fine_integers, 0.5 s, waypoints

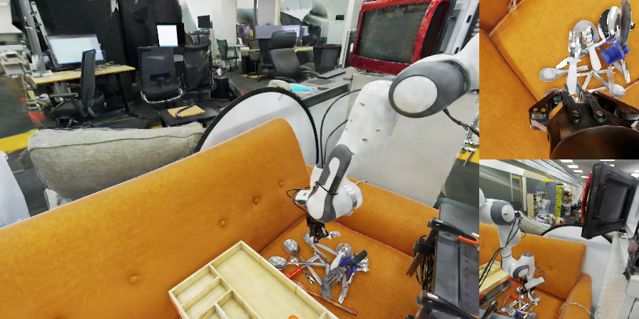R 521 -115 83, 0 0 -100, -78 62 0, 24. Camera 320 594 848, 55 -68 -49, -79 -61 -3
52072,-11547,8285,-13618,28301,63,2387

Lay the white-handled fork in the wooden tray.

53729,-4685,21337,-9966,30028,57,0
